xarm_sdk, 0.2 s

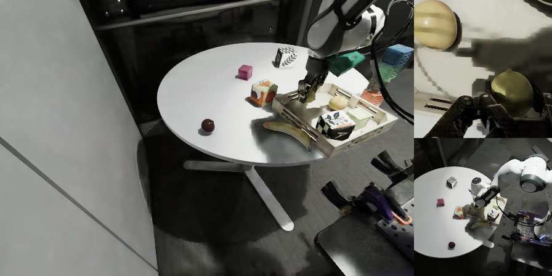R 574 -59 62, 0 -1 -100, -16 99 -1, 49. Camera 139 529 521, 66 -25 -71, -43 -90 -7
arm.set_servo_cartesian([573.6, -58.9, 62.2, -179.5, 0.0, -170.7])
arm.set_gripper_position(485)

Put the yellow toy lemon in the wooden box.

arm.set_servo_cartesian([575.6, -58.1, 52.2, -179.8, 0.0, -170.8])
arm.set_gripper_position(94)
